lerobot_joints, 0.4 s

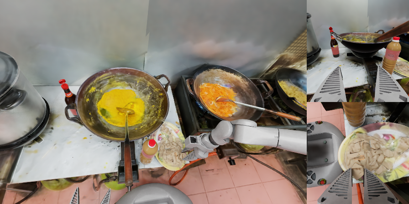R joints 43 -58 -123 -111 48 -41 31, 424 -173 63, -1 25 -97, 98 -17 -5, 33. L joints 133 9 -20 -145 -18 -6 -13, 294 274 219, 92 -16 -35, -17 -99 1, 105. Camera 239 154 885, 55 -20 -81, -14 -98 14
{"right_j1.pos": 42.9, "right_j2.pos": -57.5, "right_j3.pos": -123.5, "right_j4.pos": -111.4, "right_j5.pos": 48.3, "right_j6.pos": -41.3, "right_j7.pos": 30.5, "right_grip.pos": 28, "left_j1.pos": 132.9, "left_j2.pos": 8.8, "left_j3.pos": -19.7, "left_j4.pos": -145.4, "left_j5.pos": -18.4, "left_j6.pos": -5.7, "left_j7.pos": -12.7, "left_grip.pos": 87}

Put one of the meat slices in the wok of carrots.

{"right_j1.pos": 43.3, "right_j2.pos": -57.7, "right_j3.pos": -123.7, "right_j4.pos": -111.7, "right_j5.pos": 48.2, "right_j6.pos": -41.8, "right_j7.pos": 30.6, "right_grip.pos": 27, "left_j1.pos": 132.9, "left_j2.pos": 8.8, "left_j3.pos": -19.7, "left_j4.pos": -145.4, "left_j5.pos": -18.4, "left_j6.pos": -5.7, "left_j7.pos": -12.7, "left_grip.pos": 87}
